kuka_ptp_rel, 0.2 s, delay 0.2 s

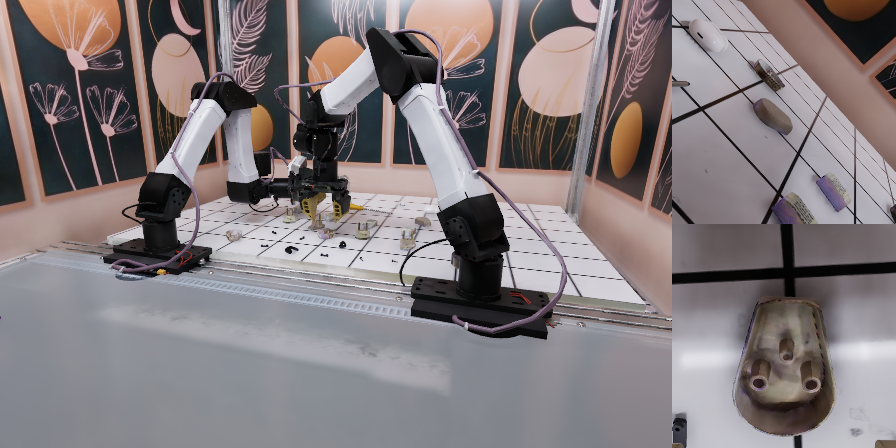R joints 57 123 97 -62 0 57, 236 39 53, 1 2 -100, -3 -100 -2, 53. L joints -5 132 47 84 66 -45, 405 112 84, 32 -95 -1, -67 -23 71, 65. Camera -599 -283 295, 91 32 -28, 33 -94 0

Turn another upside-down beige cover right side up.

R: PTP_REL {A1 -6.15, A2 -0.62, A3 -0.07, A4 -0.32, A5 0.05, A6 2.70}
R: GRIP(55.8)
L: GRIP(64.5)
